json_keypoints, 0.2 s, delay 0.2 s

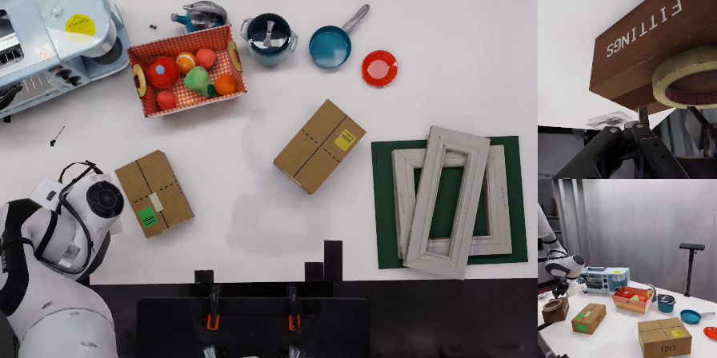R 387 473 147, -17 66 -73, -97 -25 0, 40. Camera 441 -23 1165, 6 -2 -100, 0 -100 2
{"arm": {"points": [408.3, 394.3, 235.0, 416.6, 480.6, 146.8, 358.2, 465.4, 147.0]}}

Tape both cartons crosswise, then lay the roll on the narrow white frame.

{"arm": {"points": [409.3, 404.2, 235.8, 415.8, 493.6, 150.7, 357.9, 477.9, 150.8]}}
